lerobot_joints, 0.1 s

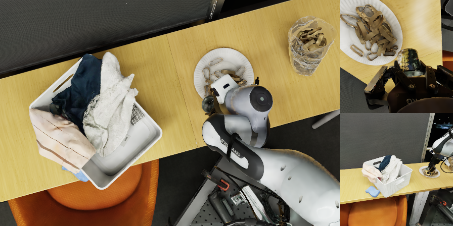R joints -55 30 20 -123 16 156 -79, 505 -318 91, 25 15 -96, -45 89 2, 62. Camera 546 -154 1315, 5 -5 -100, -80 -60 -1
{"j1.pos": -55.0, "j2.pos": 29.7, "j3.pos": 19.5, "j4.pos": -122.8, "j5.pos": 15.9, "j6.pos": 156.5, "j7.pos": -79.1, "grip.pos": 70}

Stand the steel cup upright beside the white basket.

{"j1.pos": -67.7, "j2.pos": 35.3, "j3.pos": 34.7, "j4.pos": -124.2, "j5.pos": 28.6, "j6.pos": 163.0, "j7.pos": -95.0, "grip.pos": 24}
